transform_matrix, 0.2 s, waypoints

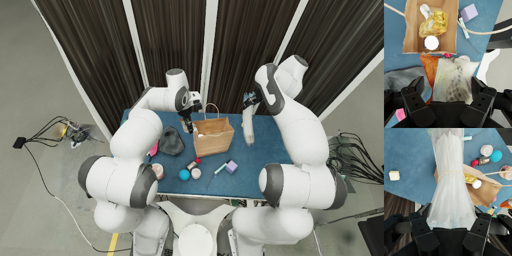R 543 -212 398, 3 39 -92, -59 75 30, 54. L 448 82 318, -18 -19 -97, -92 -32 23, 71. Camera -133 36 1229, 53 3 -85, 7 -100 1
right matrix: -0.805 -0.592 0.031 0.543 -0.535 0.749 0.390 -0.212 -0.254 0.298 -0.920 0.398; gripper: 0.054
left matrix: 0.356 -0.918 -0.177 0.448 -0.927 -0.323 -0.188 0.082 0.116 0.232 -0.966 0.318; gripper: 0.071

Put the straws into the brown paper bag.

right matrix: -0.806 -0.591 0.030 0.542 -0.535 0.749 0.390 -0.213 -0.253 0.299 -0.920 0.400; gripper: 0.015
left matrix: 0.381 -0.907 -0.180 0.442 -0.916 -0.345 -0.204 0.072 0.123 0.243 -0.962 0.328; gripper: 0.033
